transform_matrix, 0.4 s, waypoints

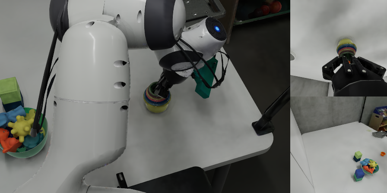R 491 -297 68, 25 35 -91, -82 58 0, 14. Camera -251 -8 1152, 55 -19 -81, -32 -95 0
matrix: -0.522 -0.816 0.246 0.491 -0.740 0.578 0.345 -0.297 -0.424 -0.002 -0.906 0.068; gripper: 0.014

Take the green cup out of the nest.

matrix: -0.522 -0.817 0.243 0.483 -0.740 0.576 0.347 -0.293 -0.424 0.001 -0.906 0.116; gripper: 0.036
